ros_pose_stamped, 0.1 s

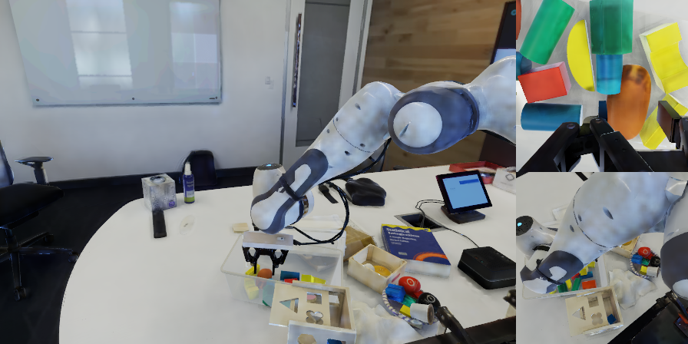R 605 343 49, 0 0 -100, 37 93 0, 52. Camera -141 615 676, 89 -29 -36, -30 -95 3
pose: {position: {x: 0.6047, y: 0.3433, z: 0.0489}, orientation: {x: -0.191, y: -0.982, z: 0.001, w: 0.001}}
gripper: {position: 0.0517}

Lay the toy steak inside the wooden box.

pose: {position: {x: 0.6055, y: 0.3438, z: 0.0333}, orientation: {x: -0.193, y: -0.981, z: 0.001, w: 0.001}}
gripper: {position: 0.0521}
